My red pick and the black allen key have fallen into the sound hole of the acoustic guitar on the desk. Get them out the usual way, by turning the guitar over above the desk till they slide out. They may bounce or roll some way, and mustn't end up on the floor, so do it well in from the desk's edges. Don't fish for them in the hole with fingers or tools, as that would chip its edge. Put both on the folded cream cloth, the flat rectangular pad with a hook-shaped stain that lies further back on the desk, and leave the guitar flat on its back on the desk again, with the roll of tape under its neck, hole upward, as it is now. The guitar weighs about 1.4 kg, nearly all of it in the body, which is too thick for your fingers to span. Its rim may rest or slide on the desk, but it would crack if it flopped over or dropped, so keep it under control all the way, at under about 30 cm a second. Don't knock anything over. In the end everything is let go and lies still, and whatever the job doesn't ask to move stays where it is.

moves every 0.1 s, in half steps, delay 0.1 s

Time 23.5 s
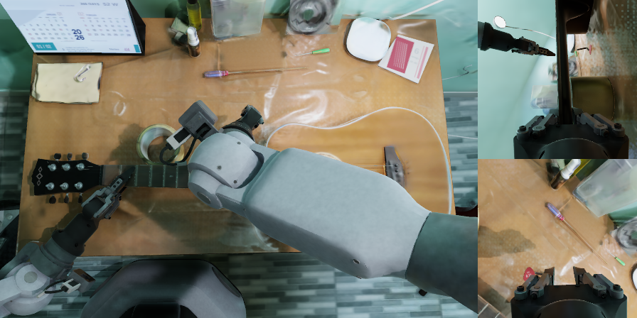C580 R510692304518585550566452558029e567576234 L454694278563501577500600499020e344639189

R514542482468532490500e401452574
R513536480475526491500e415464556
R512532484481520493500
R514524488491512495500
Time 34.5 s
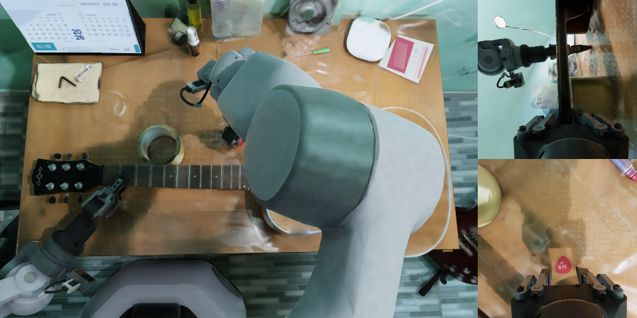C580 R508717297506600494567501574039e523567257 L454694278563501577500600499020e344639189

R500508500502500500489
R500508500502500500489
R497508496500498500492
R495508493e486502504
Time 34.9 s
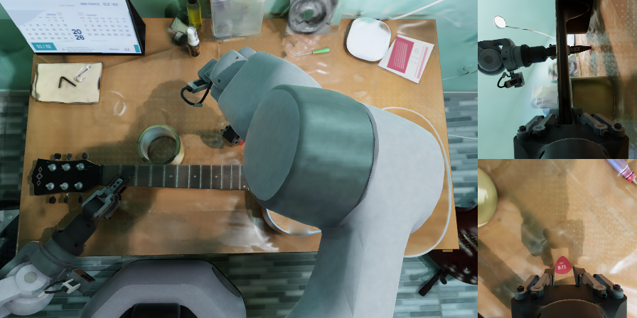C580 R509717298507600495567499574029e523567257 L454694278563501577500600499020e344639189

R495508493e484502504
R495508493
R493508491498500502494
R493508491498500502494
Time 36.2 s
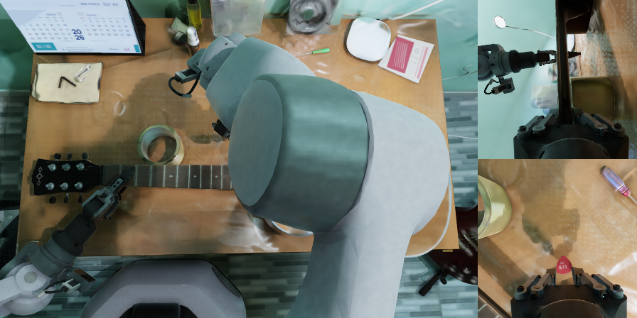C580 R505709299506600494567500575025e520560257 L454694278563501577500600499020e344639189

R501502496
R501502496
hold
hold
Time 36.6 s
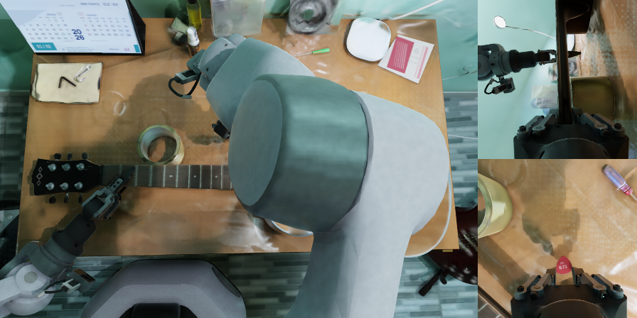C580 R505709298506600494567500575025e520560257 L454694278563501577500600499020e344639189

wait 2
R489494506
R480488513
R444472536509500509500
R418460552516500516500
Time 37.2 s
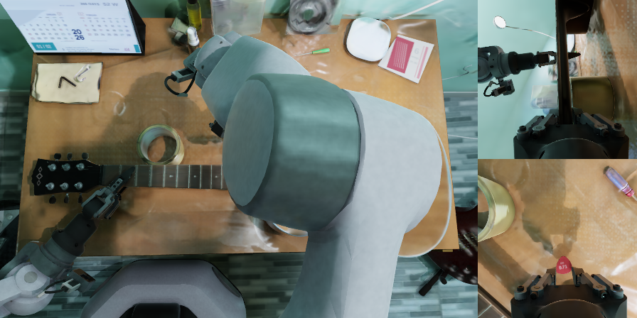C580 R502708299506600494567500574025e519560257 L454694278563501577500600499020e344639189

R400470550519500520500
R393486541519500520500
R387496532517500520500
R387498530517500520500e515528504
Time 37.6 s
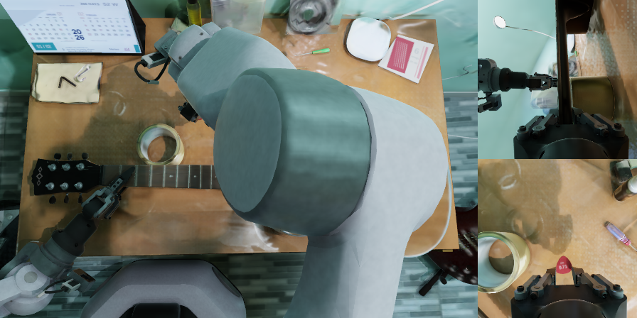C580 R482703309493599508568499573025e519559257 L454694278563501577500600499020e344639189

R389500529517500520500e521538503
R385498530517502522500
R386496534519500522500
R388496534519500520500e503550506
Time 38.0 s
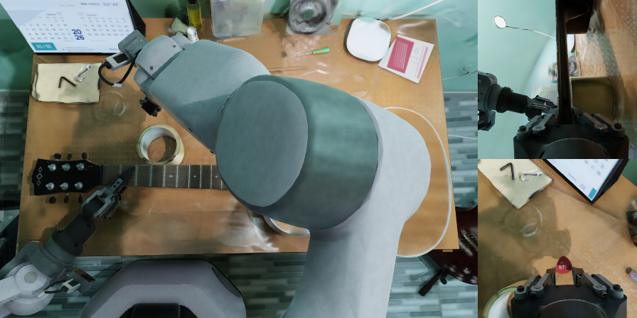C580 R460703315479596521569499573025e520565258 L454694278563501577500600499020e344639189

R390498533517502520500e506564503
R388498534517502522500
R392500537519500520500
R393504533517500518500e484574500
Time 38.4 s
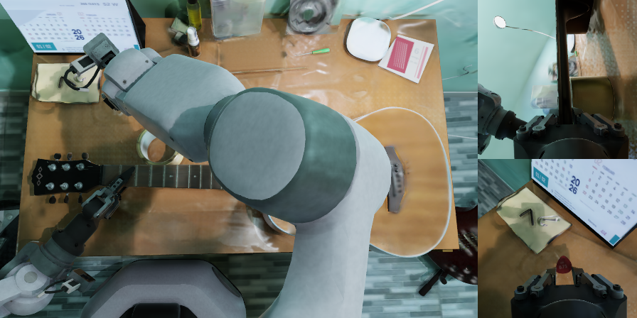C580 R438703322467588533569499572025e518576258 L454694278563501577500600499020e344639189

R415518528514502516500e493588495
R431530524510504517500
R454530520507502509500
R466522515e481548493
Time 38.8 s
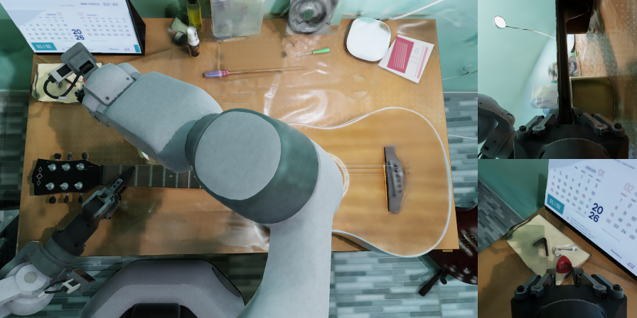C580 R422708327458581541570500572025e514590258 L454694278563501577500600499020e344639189

R482508515e497538492
R491502507
R497498506
R499498506
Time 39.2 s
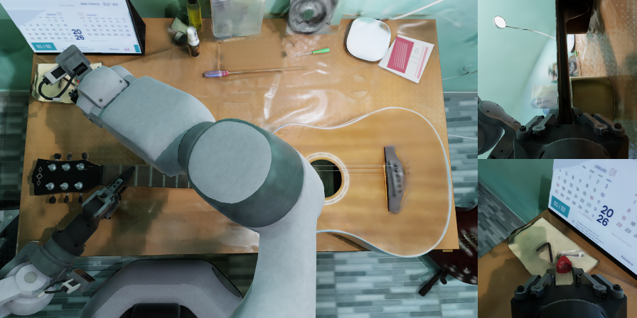C580 R419710328457580542570500572025e512596257 L454694278563501577500600499020e344639189

R499498504
R499496504
R496496503
R498496502
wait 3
R500500502500500500514
R500500500500500500514
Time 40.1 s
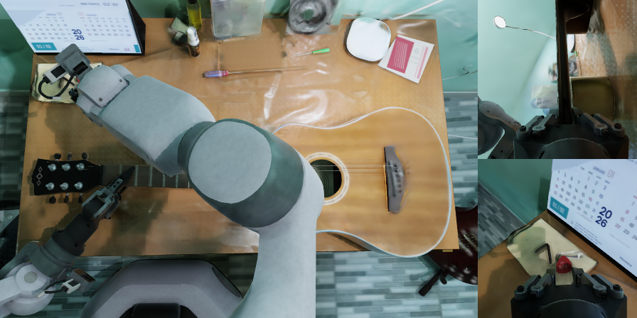C580 R419710329457580542570500572026e512596257 L454694278563501577500600499020e344639189

R500500500500500500510
hold
hold
hold
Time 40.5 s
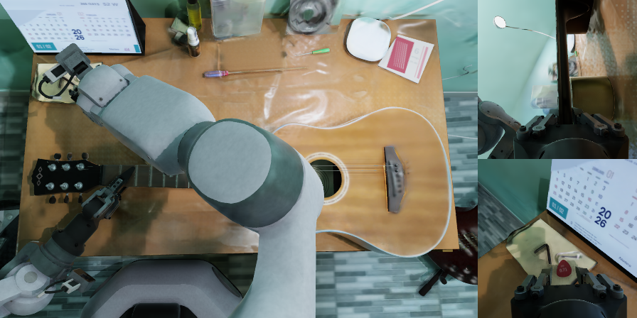C580 R419710329457580542570500572038e513596257 L454694278563501577500600499020e344639189

hold
R502486498
R503470495
R515430490
R524402481e580458495
R550406467e607462483
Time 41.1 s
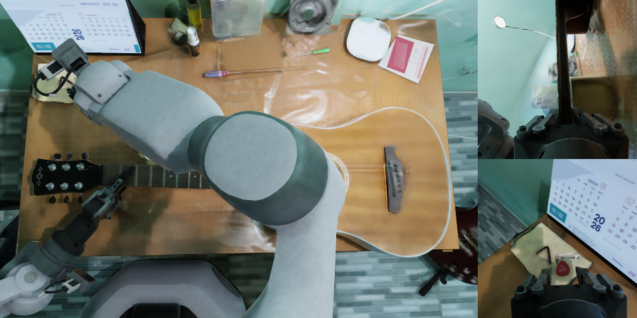C580 R422700327458580542570499572038e519590257 L454694278563501577500600499020e344639189

R570426450
R589448441
R593456443
R599462440
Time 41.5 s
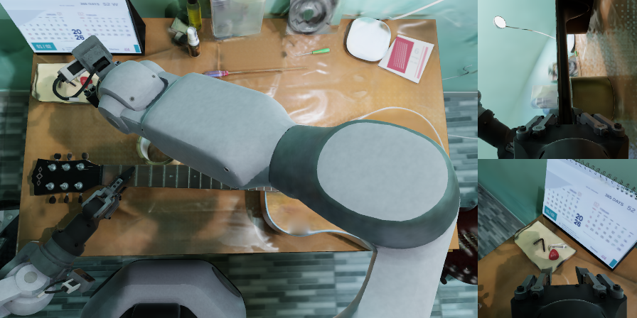C580 R438685319457580542570499571038e541582251 L454694278563501577500600499020e344639189

R599462442e606474437
R597460444e601478429
R595460442
R578464453
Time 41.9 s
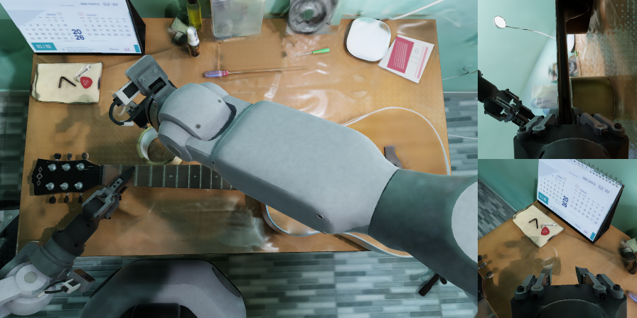C580 R459677309458580542570499571038e562575239 L454694278563501577500600499020e344639189

R567474458
R539486472
R520494485
R507500491
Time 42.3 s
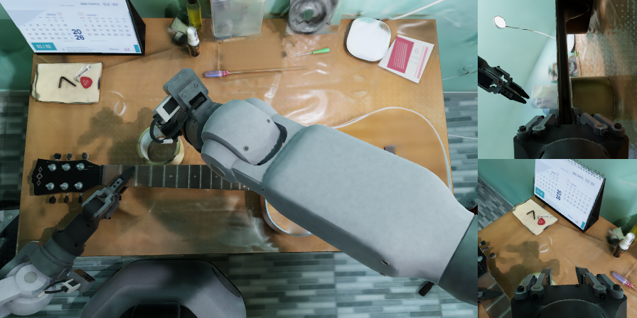C580 R471672302457580542570499572038e572571228 L454694278563501577500600499020e344639189

R506502497
R502504498
R502502498
R502502498
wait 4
L498500500
L496500503
L487498508502502500490
L480498515
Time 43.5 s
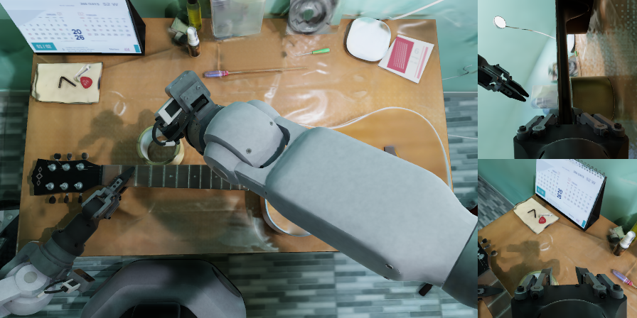C580 R471672302457580542570500572038e573571227 L454694278564501577500600499020e344638189

L473498526500504500490
L470498532500506500490
L467498537500506500490
L471498536500506500490
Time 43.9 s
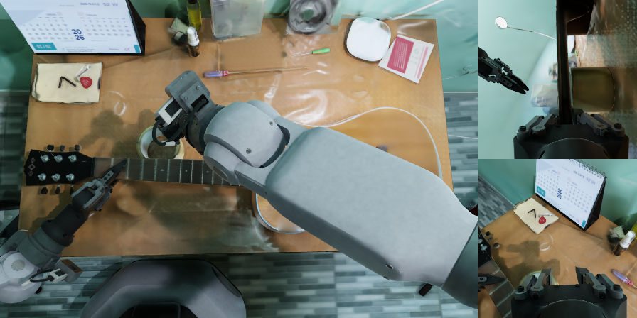C580 R471672302457580542570500572038e573571227 L449694282567501574500600499020e342636191

L473498540502506500490
L473498540502506500490
L482498529
L485500526500502502490
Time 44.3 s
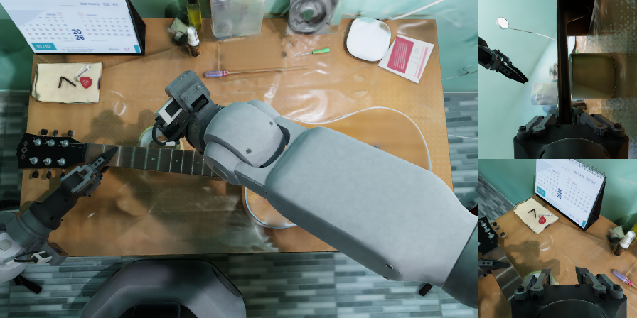C580 R471672302457580542570500572038e573571227 L445694288571500571500600499020e341634195

L487500526500504500490
L488498528
L491500519500502500490
L492500517
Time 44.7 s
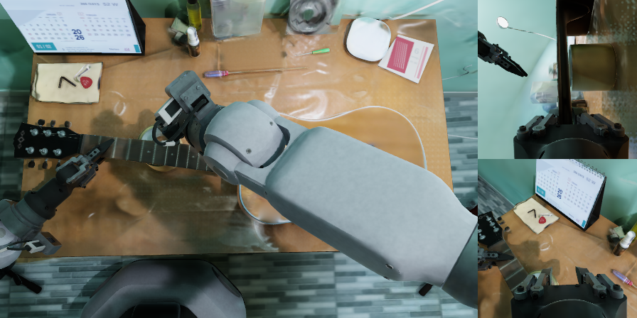C580 R471672302457580542570500572038e573571227 L443694292572501569500600499020e341633197

L492500517500502500490
L492500517
L492500517500502500490
L494500515
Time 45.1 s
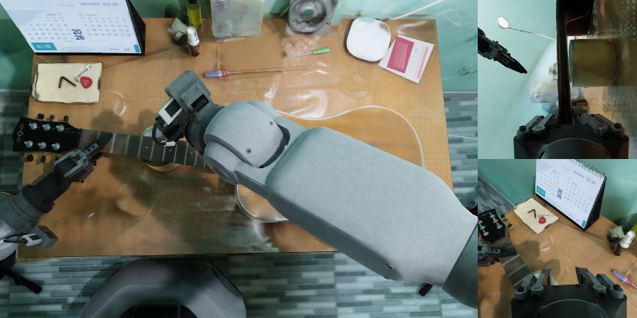C580 R471672302457580542570500572038e573571227 L442694295574501568500600499020e341633198

L496500513
L495500511500502500490
L495500509
L497500505e501506492
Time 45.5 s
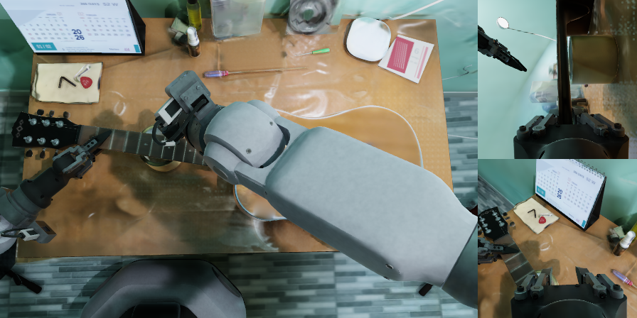C580 R471672302457580542570500572038e573571227 L441694297575501567500600499020e342633199

Le501506492
hold
hold
hold
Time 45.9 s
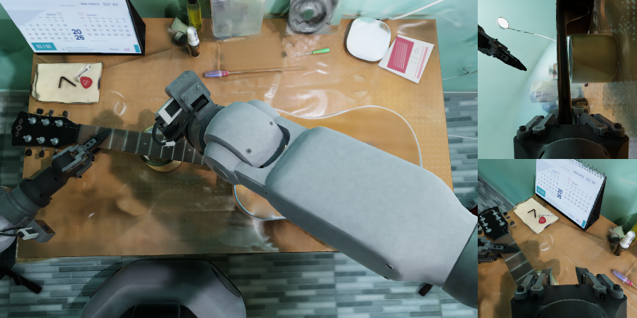C580 R471672301457580542570500572038e573571227 L441694297575501567500600499020e342633199

hold
L500500502500500500540
L500500500500500500540
L502504498500500500533
L503508494498500502514
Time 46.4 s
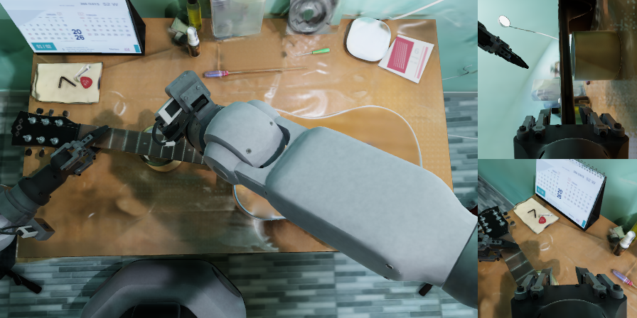C580 R471672301457580542570500572038e573571227 L441692298574500567501600500051e342633199

L503506494
L503502495
L500504498
L500504498
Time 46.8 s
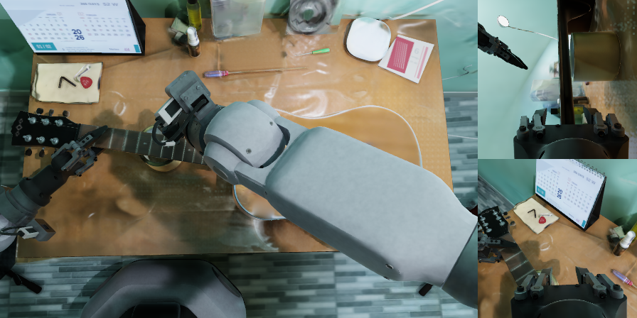C580 R471672301457580542570500572038e573571227 L441693298574500567500600499058e341633198

L492502487
L485502476
L460500447
L445498423
L443474421
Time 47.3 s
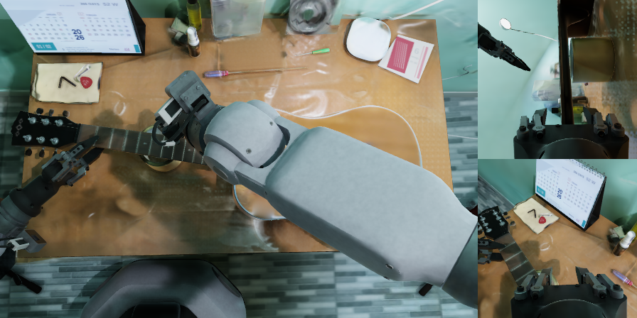C580 R471672301457580542570500572038e573571227 L435693290574500567500600500058e337629194

L452442432
L460410447
L468402456
L475410467e460432459
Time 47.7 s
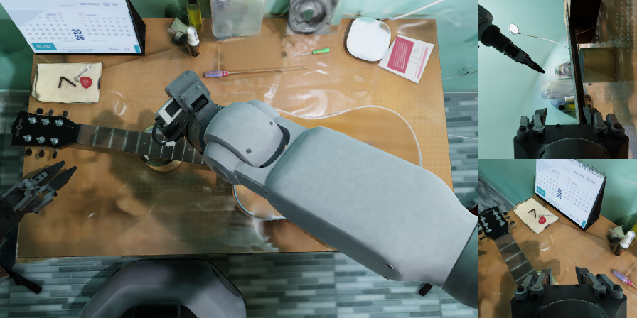C580 R471672301457580542570500572038e573571227 L424681277574502567499600499058e326616185

L482424472e471444464
L489452481
L495474493
L500490498
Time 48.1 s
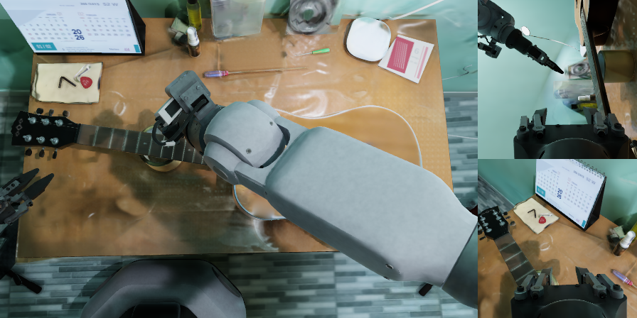C580 R471672301457580542570500572038e573571227 L420669272574501567500600499058e320606179

L498496502
L500496502
L500496502
hold
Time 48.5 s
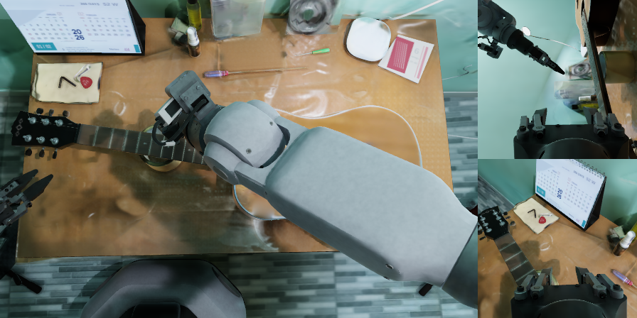C580 R471672301457580542570500572038e573571227 L420669271574501567500600499058e319605179

hold
hold
hold
hold
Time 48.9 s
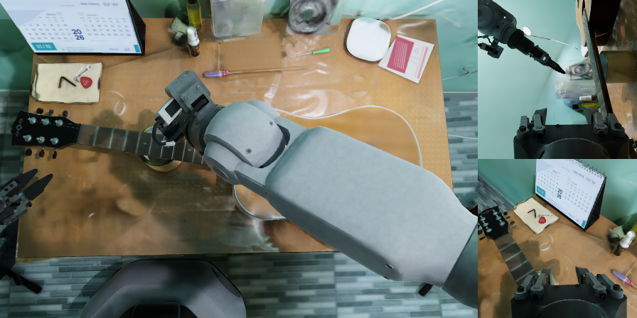C580 R471672301457580542570500572038e573571227 L420668272574501567500600499058e319605179

hold
hold
hold
hold
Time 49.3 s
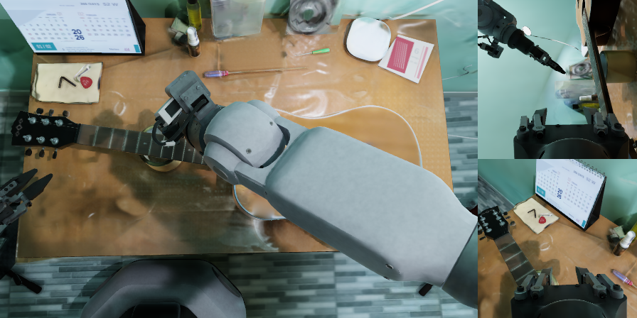C580 R471672301457580542570500572038e573571227 L420668272574501567500600499058e319605179

hold
hold
hold
hold
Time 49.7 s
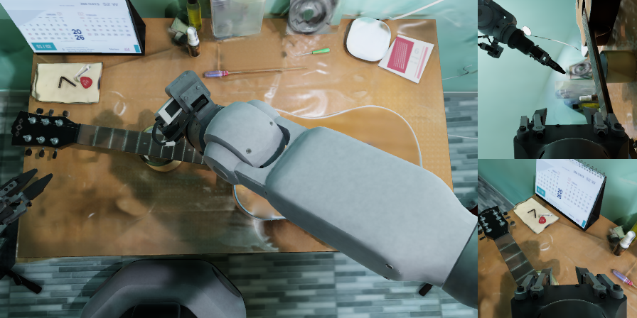C580 R471672301457580542570500572038e573571227 L420668272574501567500600499058e319605179

done
